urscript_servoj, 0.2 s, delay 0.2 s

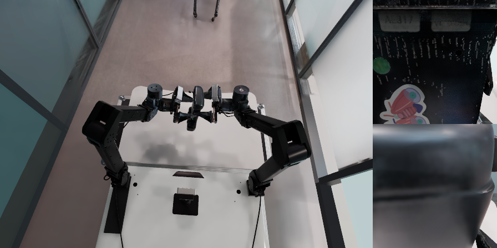R joints 18 88 45 34 -68 -11, 299 -23 210, 1 100 -7, 100 -1 -2, 86. L joints -26 98 47 39 66 11, 298 -9 182, -2 -100 -8, -100 2 5, 79. Camera -174 5 920, 47 2 -88, 6 -100 1
servoj([0.3127, 1.5402, 0.7853, 0.5989, -1.1935, -0.1915]) # right
rq_move(5) # right
servoj([-0.4465, 1.7082, 0.8132, 0.6878, 1.1469, 0.1890]) # left
rq_move(25) # left

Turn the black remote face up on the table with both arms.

servoj([0.1597, 1.4531, 0.8711, 0.0327, -1.3082, -0.5733]) # right
rq_move(0) # right
servoj([-0.3899, 1.6446, 0.9466, 0.0251, 1.1299, 0.6197]) # left
rq_move(143) # left
